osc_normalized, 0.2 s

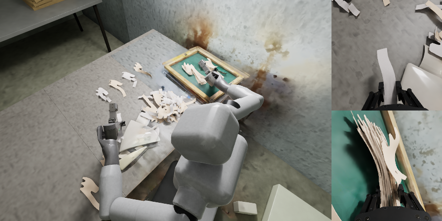R 207 -831 72, 15 -87 -47, -45 -48 75, 31. L 554 -67 98, 39 -51 -76, -79 -61 0, 23. Camera 48 234 1023, 27 -48 -84, -87 -49 0

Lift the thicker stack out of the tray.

[0.000, 0.000, 0.000, 0.000, 0.000, 0.000, 1.00, 0.260, 0.042, -0.103, -0.008, -0.002, 0.111, 1.00]
